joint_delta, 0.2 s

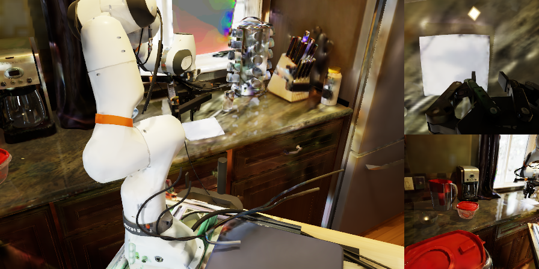R joints -29 20 -51 -123 24 135 -46, 552 109 63, 0 0 -100, -65 76 0, 45. Camera -615 -390 708, 82 30 -49, 34 -94 0

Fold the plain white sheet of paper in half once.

R492504518457521545462499
